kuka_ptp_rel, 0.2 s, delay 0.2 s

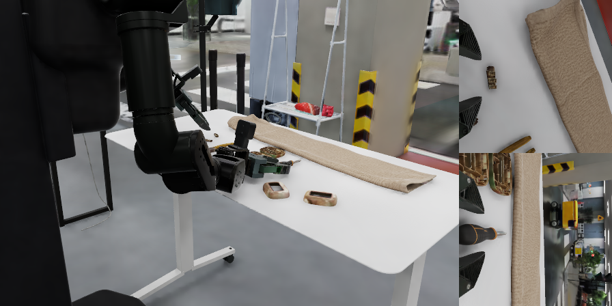R joints 1 -16 33 -84 -18 -9 -30, 515 -142 13, 97 -2 -23, -3 -100 -1, 51. L joints -15 22 -5 -99 -14 57 -50, 541 256 36, 54 -36 -76, -56 -83 0, 49. Camera -428 -941 500, 63 70 -35, 74 -67 0

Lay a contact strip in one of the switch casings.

R: GRIP(51.8)
L: PTP_REL {A1 -0.81, A2 -0.28, A3 -0.59, A4 2.00, A5 0.15, A6 -1.40, A7 0.33}
L: GRIP(49.0)
